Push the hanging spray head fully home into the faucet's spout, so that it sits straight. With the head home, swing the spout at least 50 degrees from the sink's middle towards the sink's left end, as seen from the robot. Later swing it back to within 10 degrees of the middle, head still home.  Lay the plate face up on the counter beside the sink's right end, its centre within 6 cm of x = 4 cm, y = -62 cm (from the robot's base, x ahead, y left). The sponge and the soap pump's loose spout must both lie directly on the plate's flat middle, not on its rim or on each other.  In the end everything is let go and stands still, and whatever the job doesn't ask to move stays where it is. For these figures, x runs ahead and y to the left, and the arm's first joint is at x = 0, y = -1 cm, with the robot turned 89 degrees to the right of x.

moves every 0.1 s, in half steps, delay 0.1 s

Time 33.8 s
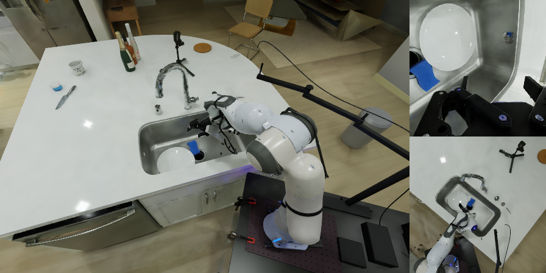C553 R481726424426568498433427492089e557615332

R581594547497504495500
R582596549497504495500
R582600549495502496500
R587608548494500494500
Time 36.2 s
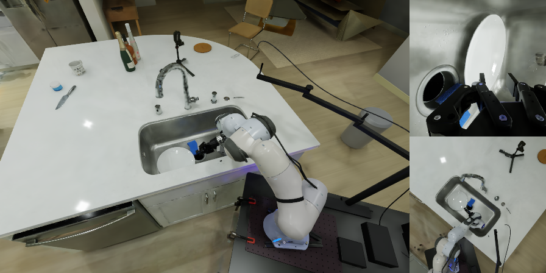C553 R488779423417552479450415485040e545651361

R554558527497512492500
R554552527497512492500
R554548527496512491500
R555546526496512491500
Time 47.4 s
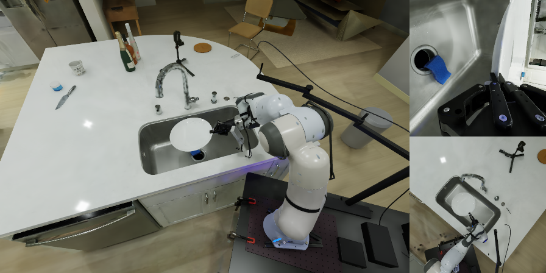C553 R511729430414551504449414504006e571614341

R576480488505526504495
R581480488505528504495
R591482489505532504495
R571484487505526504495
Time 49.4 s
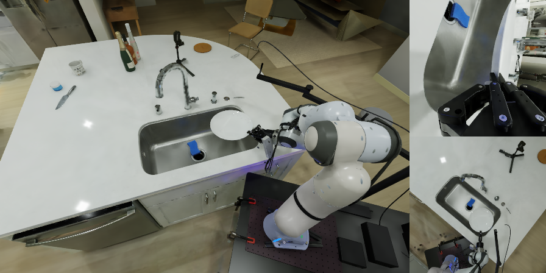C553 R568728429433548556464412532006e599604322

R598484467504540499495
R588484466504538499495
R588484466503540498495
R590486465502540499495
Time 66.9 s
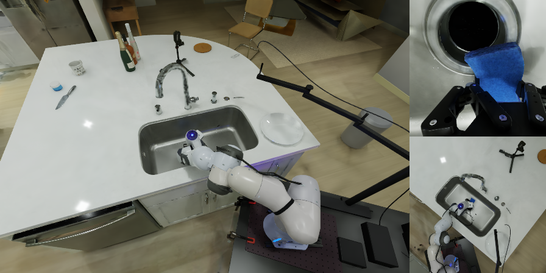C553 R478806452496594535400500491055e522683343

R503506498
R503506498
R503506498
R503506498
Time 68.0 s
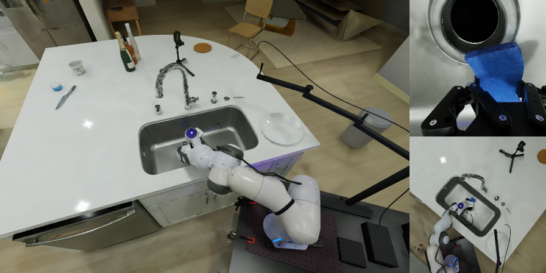C553 R478799455497593537401501490055e522679342

R520358461
R526360452494500502490
R530360451
R533346452
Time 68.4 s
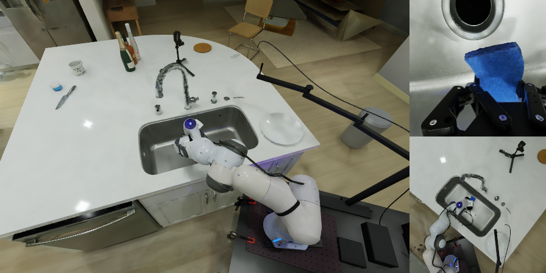C553 R478779455497593538400500491055e522664338

R532332450493498500490
R528372451491500501490
R528372448492500503490
R529372450492500503490
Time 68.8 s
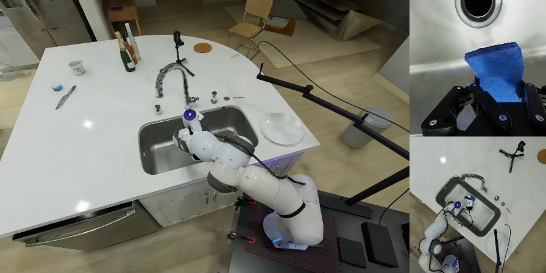C553 R480759454498592538401502490055e525651333

R529362453493500504490
R523378451493500504490
R520400451492500505490
R518440455492500505490
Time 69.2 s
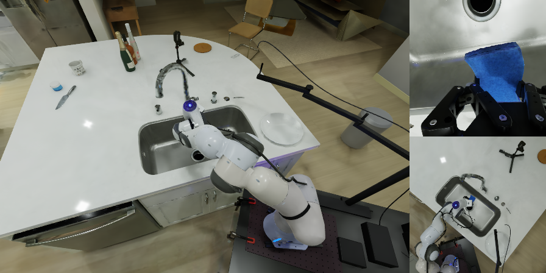C553 R482741453499592539401503490055e528641328

R516470459492500505490
R515488464493500504490
R512492468495500503490
R508490468496500505490
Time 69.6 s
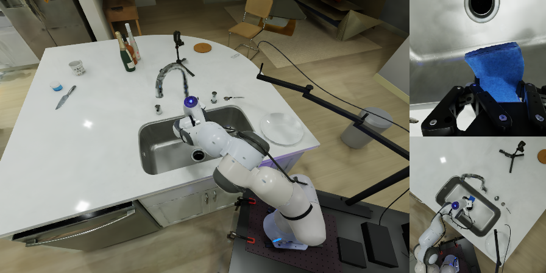C553 R483737452499593537401502490055e531637327

R505488471496500505490
R505486475496500505490
R505486482
R506490491
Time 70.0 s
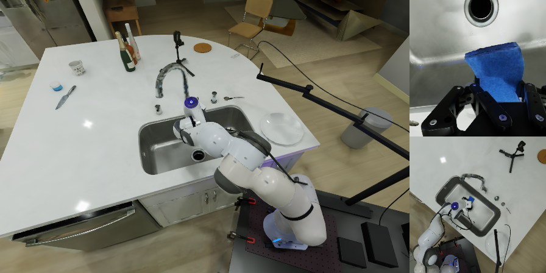C553 R483736449498593536401501490055e531635326

R505494497
hold
R499502506
R497504507
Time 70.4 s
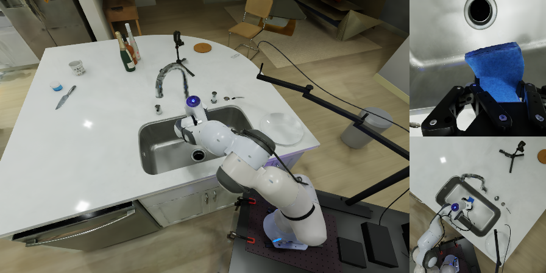C553 R484735447497594534400500491055e533633325

R495504508
R495504508
R497504507
R497504507
R499506506
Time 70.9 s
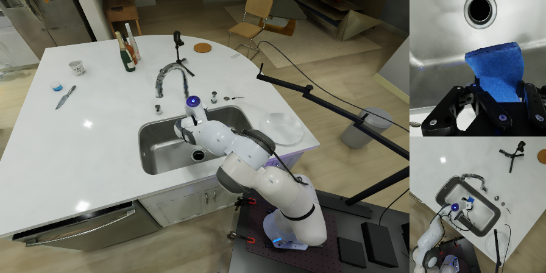C553 R484735447496594535400500490055e533633325

R498506504
R498504504
R498502504
R498500504
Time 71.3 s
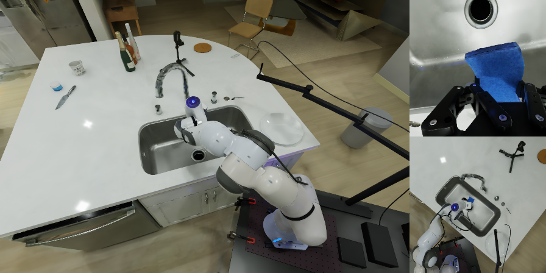C553 R484736447497594535401500490055e533633325

R498498504
R497498502
R497498502
hold
hold
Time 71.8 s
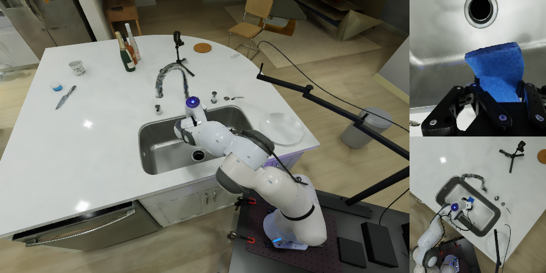C553 R484735448497593536401500490055e533633325

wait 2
R517500501500504500490
R531498499500508500490
R558494498503516501490
R585490495503524501490
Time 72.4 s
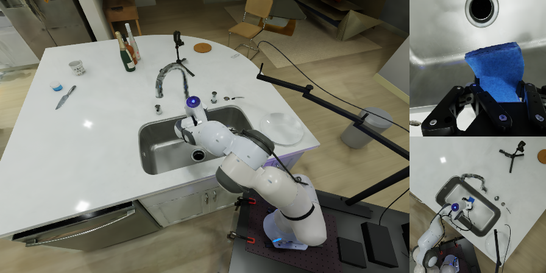C553 R485735449497593536400501491055e533633325

R595486488503526501490
R599484480504528502490
R600482473502526503490
R602480466502526503490
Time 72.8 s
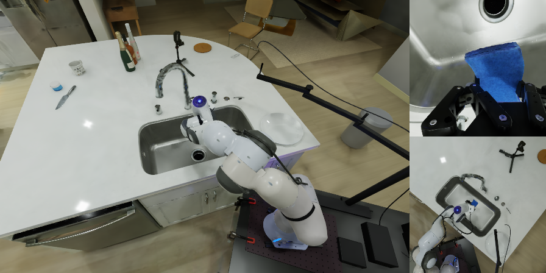C553 R498735451503592538400502502055e534632324

R576482467501520504490
R576484467501518504490
R580484469501518504490
R593484470501518504490
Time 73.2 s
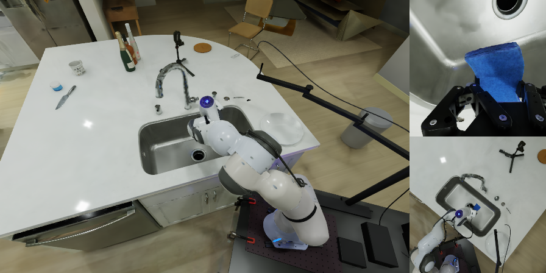C553 R510733451507592539401503511055e536629321

R574486471501514504490
R576488470502514506490
R578488470502514506490
R590488470502514506490
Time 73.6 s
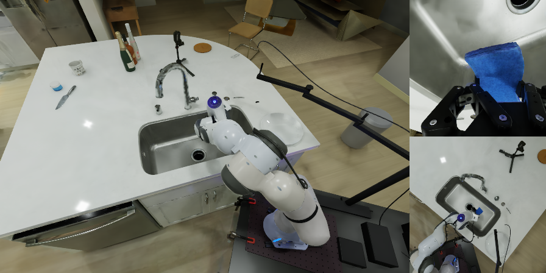C553 R523732450510591540402503518055e538626320

R570490471501512504490
R571490470502512506490
R574488471502512506490
R585488473502514506490
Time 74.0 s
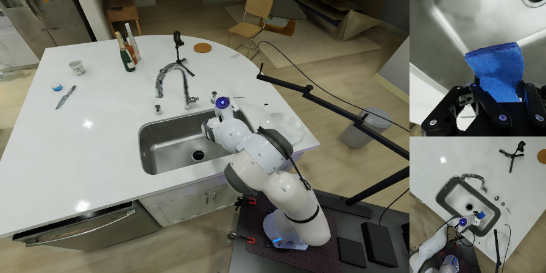C553 R536731450514590542403504524055e541623320

R566490473500510507490
R569492474500510507490
R572490475502512506490
R583490474502512506490
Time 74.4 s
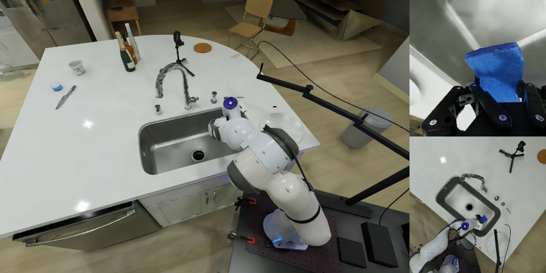C553 R546730450516589542404504529055e543621319

R563492476502510506490
R566494476503510508490
R570494476503510508490
R583492477503510508490
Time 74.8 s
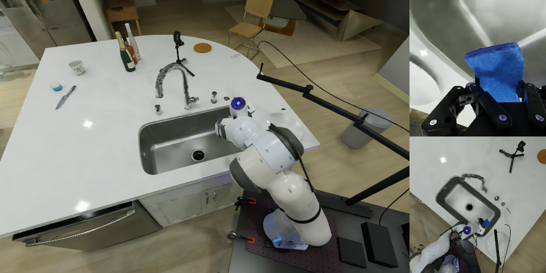C553 R558729449520588543406504535055e545620319

R562494478500508507490
R562496478500506507490
R568496479502508506490
R582494482503508505490
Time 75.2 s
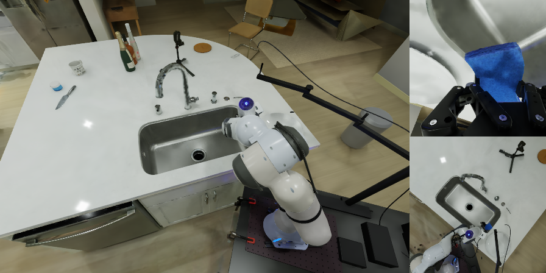C553 R569728448522588543409504540055e547618320

R566496483502506506490
R568498484502506506490
R572498486503508508490
R585496487503508508490
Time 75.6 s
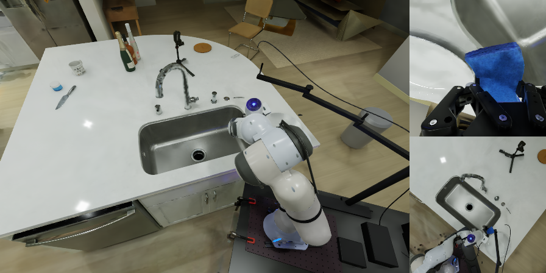C553 R581727447525587543411504545055e549617321

R566498488502506506490
R569498488502506506490
R572498489503506508490
R584496490504508507490
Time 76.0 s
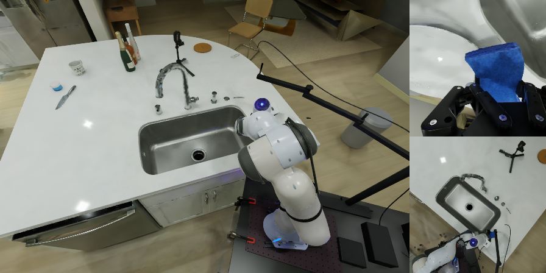C553 R592726447528586543413504550055e552616323

R564498489503506508490
R567504489503508508490
R570508490503510508490
R581512492502512506490
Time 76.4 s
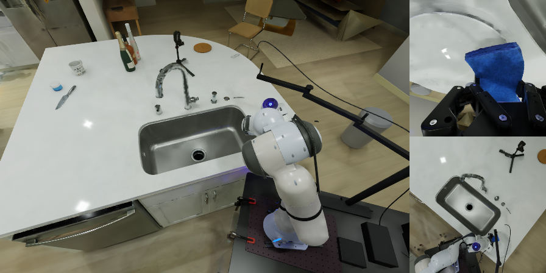C553 R604726447531585542416503555055e555615326

R587522493500514507490
R586530496500516507490
R579530501501516509490
R551520505501510509490
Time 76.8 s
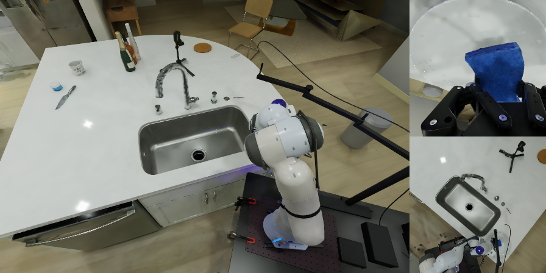C553 R618729445535585539422504562055e559615332

R540518507501508509490
R529520507503504508490
R527522504503504508490
R525520502503504508490
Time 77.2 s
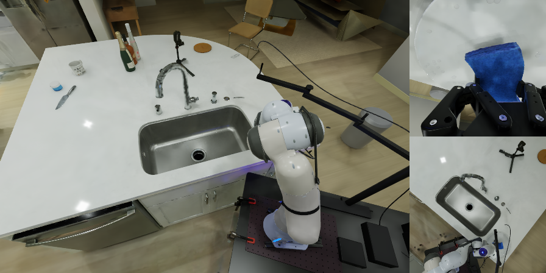C553 R627733446536586536425504566055e562616338

R517512501503502508490
R510510501503500508490
R503510501503498508490
R500512500503498508490
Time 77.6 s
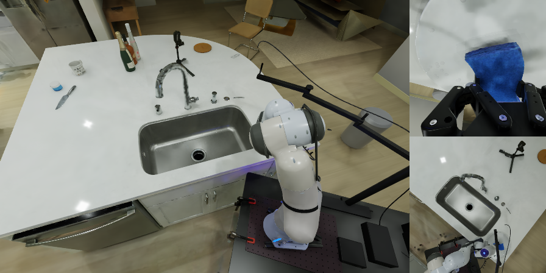C553 R631736446537586535426503568055e564617342

R502512499504498507490
R501508497504498507490
R498506497503500508490
R495506496503500508490
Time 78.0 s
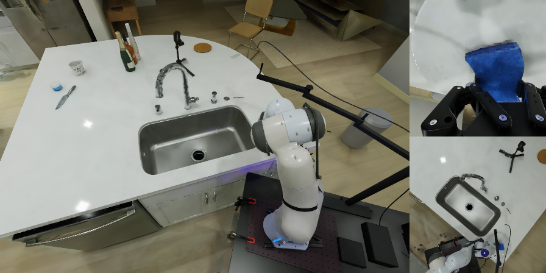C553 R632739446536586536426503568055e566618345

R493502497503498508490
R492500495503498508490
R493498493502500506490
R493496493502500506490
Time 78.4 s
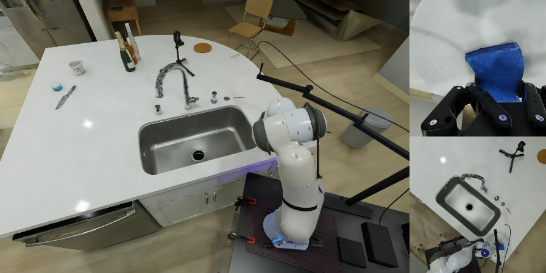C553 R632740447536586536426503567055e567618346

R493496493502500506490
R493496493502500506490
R493496493502500506490
R495498492
R496500491
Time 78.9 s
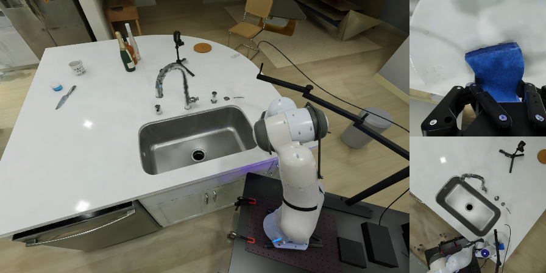C553 R632740447535586536426501567055e568617345

R497502492
R499502496
hold
hold
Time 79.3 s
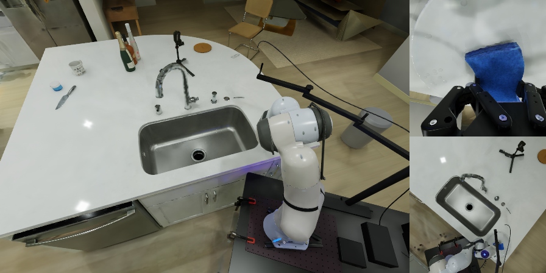C553 R631740446533587537426500567055e570616344

hold
hold
R503500501501500497520
R503500501501500497520
R503500501501500497520
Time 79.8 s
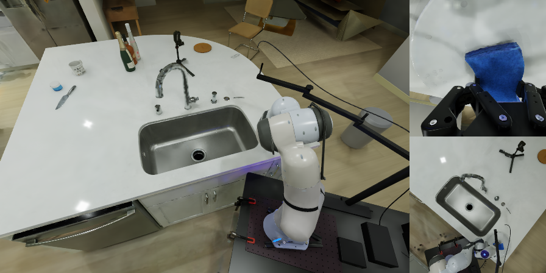C553 R631740446533587537426500567058e570616344

R503502501499500498513
hold
hold
hold
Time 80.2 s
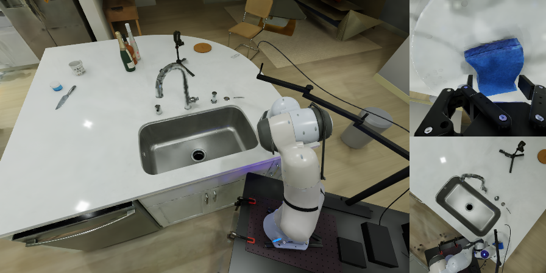C553 R631740445533587537426500567075e570616344

hold
hold
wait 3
R494488499
R490478495
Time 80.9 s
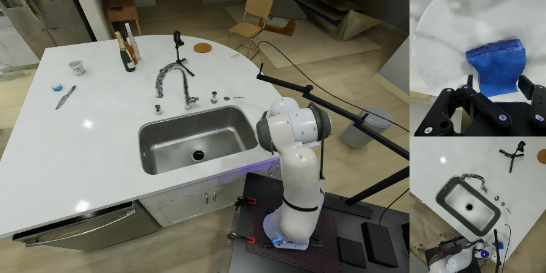C553 R631740445534587537426501567075e569616344

R471460500502500499500
R452450503503500498500
R435460521507500496500
R426474537508500495500
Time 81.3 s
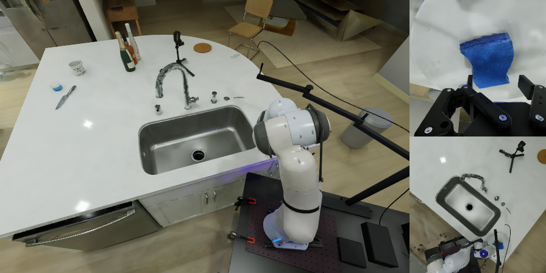C553 R627734447534585539424500565075e566616341

R428484547509500492500
R458488537506504491500
R459488546508504490500
R454490554509504492500
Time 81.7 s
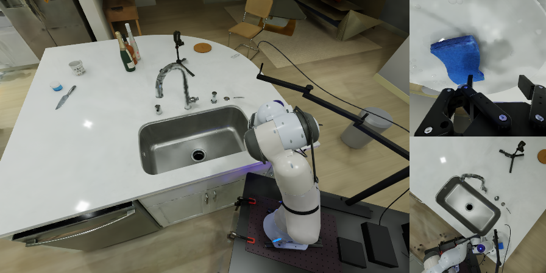C553 R617731453536583544423500563075e558618338

R440490566511502491500
R450492555510502493500
R447496558508502495500
R448498563507502496500
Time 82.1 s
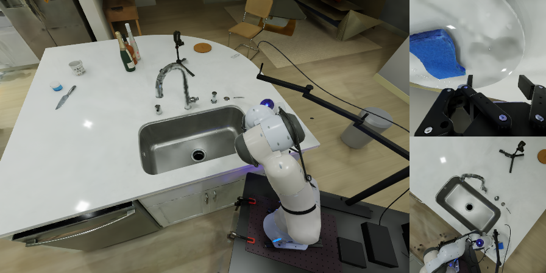C553 R609730460538579548422500562075e551624340

R441496574507502496500
R454498561505504497500
R456502567
R456506572
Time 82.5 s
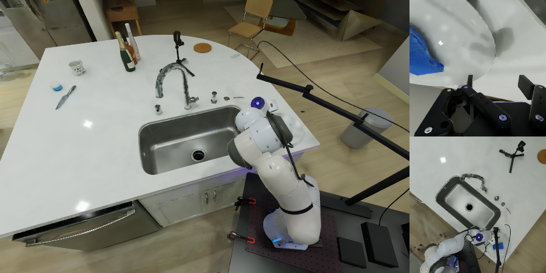C553 R600730469539577551421501561075e545629342

R451506582503504501500
R461506568
R461506571
R456508575
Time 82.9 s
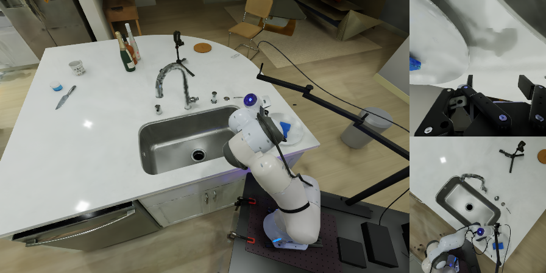C553 R593730478540576552420501560075e542636345

R447506583501502502500
R455504570
R454506573
R454506576
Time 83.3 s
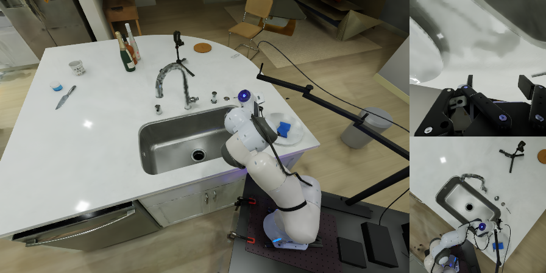C553 R586731487539575553420500560075e540642350

R447506583
R455504570
R454506573502502499500
R452506577
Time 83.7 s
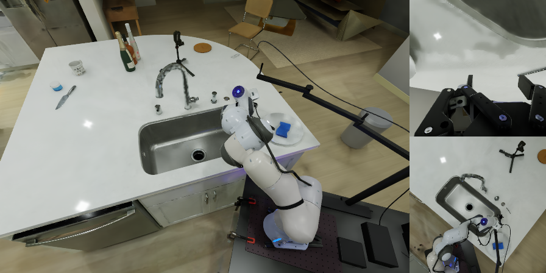C553 R579732497539576553420500560075e540649354

R445506584
R456504572
R459502570
R463502565501502497500
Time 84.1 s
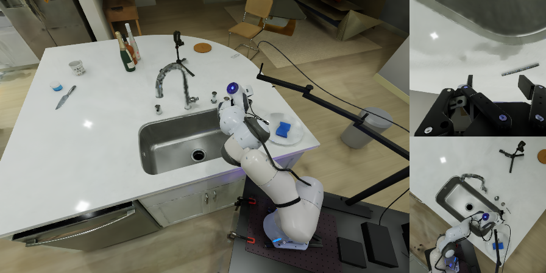C553 R572733506538576553419499559075e541656359

R464502562
R467500555
R471500547
R477498539
